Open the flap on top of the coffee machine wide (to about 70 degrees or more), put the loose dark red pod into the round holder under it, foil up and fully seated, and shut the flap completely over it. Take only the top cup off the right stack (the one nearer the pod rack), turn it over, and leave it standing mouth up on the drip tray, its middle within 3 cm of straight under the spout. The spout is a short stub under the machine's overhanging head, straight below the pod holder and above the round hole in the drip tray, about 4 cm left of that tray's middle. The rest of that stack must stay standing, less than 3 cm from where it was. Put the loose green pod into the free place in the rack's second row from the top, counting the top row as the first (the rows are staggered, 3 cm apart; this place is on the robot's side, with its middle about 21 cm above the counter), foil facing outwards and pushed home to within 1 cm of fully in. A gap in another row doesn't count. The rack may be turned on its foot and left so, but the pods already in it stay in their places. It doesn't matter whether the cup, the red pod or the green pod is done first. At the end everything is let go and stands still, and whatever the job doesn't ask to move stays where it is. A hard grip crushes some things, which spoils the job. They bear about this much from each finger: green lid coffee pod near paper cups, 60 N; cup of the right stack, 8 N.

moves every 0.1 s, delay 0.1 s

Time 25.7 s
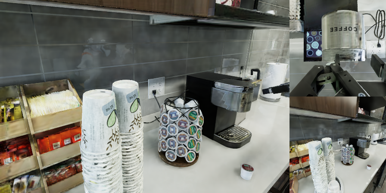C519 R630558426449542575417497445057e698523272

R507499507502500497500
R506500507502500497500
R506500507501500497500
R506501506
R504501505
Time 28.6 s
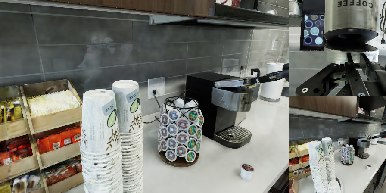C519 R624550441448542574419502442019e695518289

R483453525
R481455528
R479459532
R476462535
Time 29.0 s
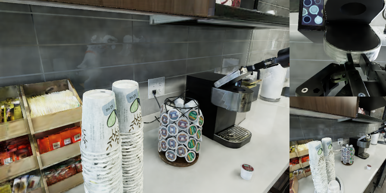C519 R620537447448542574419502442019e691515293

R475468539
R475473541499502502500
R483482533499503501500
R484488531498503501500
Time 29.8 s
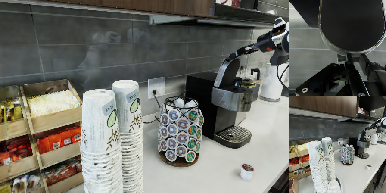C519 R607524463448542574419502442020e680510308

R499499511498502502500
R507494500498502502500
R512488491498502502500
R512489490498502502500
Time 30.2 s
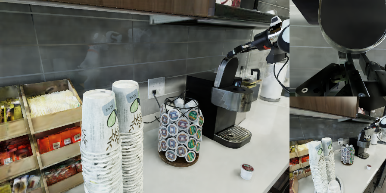C519 R606523465448542575419503442020e679510310

R509493491498502502500
R505499494498501502500
R502503496497501503500
R501503497497501503500
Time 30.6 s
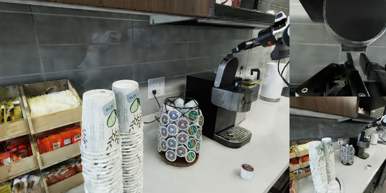C519 R609519463449542575418503443020e679509308

R501503497498501503500
R501502497
R500502497
R500503498
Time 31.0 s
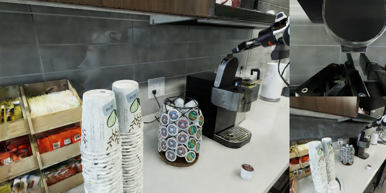C519 R609520463449542575418501443020e679509307

R499502498
hold
hold
hold
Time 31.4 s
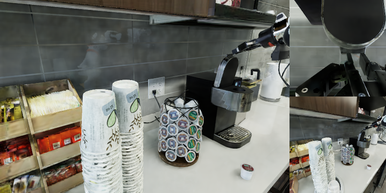C519 R609520462449543575418500443020e679509307

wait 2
R499501498500500500500e500500498
R494507489498499499500e500498492
R487518475496498498500e499495483
R479532460493497496500e497492473
R474549445489496493500e493490463
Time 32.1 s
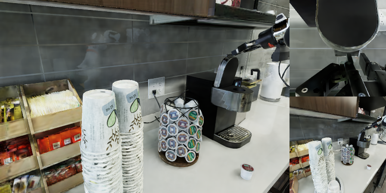C519 R606523458448544573418500442020e679508304

R472567433486496490500e489488456
R474585424483497487500e482486452
R479603418481498485500e475485450
R487618414479500483500e469486451
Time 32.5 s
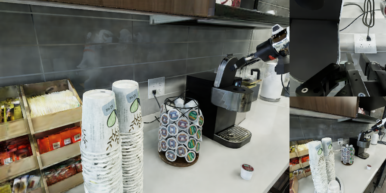C519 R597541438449558563422499438020e677505292

R496588440484501487500e476490466
R504592438484502486500e474491469
R512597433482503486500e472492470
R519609422479504484500e467493469
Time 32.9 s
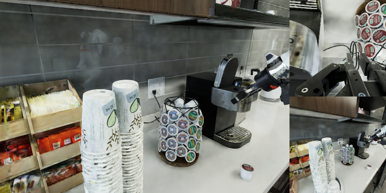C519 R595571416459576551421500438020e669502280

R525610419478505484500e465493472
R529598425480505485500e468495477
R527576439484505488500e474496483
R520549458489504492500e482498489
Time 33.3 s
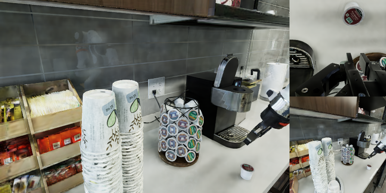C519 R602604393475590534419500442020e660500272

R511524478494502496500e491499493
R505507492497501498500
R501499499
R500497501
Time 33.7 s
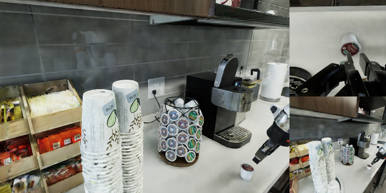C519 R606614385481594529417500444020e656499270

R499496501
R499497501
R499496501
R500496502
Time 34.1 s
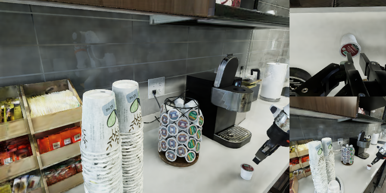C519 R606614384481594528418500443020e656499270

R500496502
R500497502
R500498501
hold
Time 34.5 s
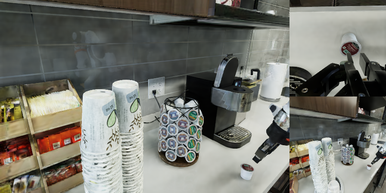C519 R606613385481594528417500444020e656499270

hold
hold
R498511503500500500540
R496522506500500500540
R496522507500500500540
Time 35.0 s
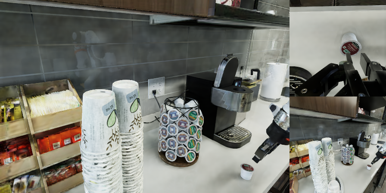C519 R606613385481594528417500444026e655499271

R494528509501499500538
R494528510501499500530
R494528510501499501521
R496523509501499501512
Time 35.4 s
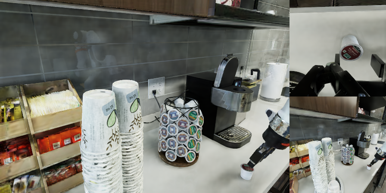C519 R605619386482594527417500445061e652497277

R498520509
R499516509502498500500
R499514509502497500500
R499514510502497499500
